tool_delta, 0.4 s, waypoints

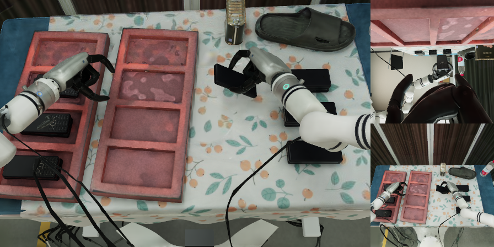R 81 788 495, -92 38 1, 1 0 100, 54, tips -36 88 123, -51 132 138, -41 82 79, -53 83 61, -69 81 50. L -215 762 470, 92 38 -7, 9 -3 100, 67, tips 36 84 124, 57 139 138, 53 77 89, 60 78 64, 75 77 52. Camera 890, -4 90 43, 100 4 0

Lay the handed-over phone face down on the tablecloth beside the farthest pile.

R450534512500451499484 L568524412505545501507t500500500
